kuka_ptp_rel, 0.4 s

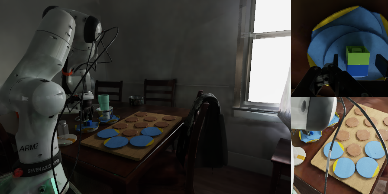R joints 13 30 35 -121 -29 144 126, 377 430 42, -1 0 -100, 84 54 0, 67. Camera -123 -622 437, 69 69 -21, 70 -71 -4

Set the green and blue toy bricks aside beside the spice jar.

PTP_REL {A1 0.03, A2 0.01, A3 -0.07, A4 0.01, A5 0.07, A6 0.00, A7 -0.07}
GRIP(66.8)
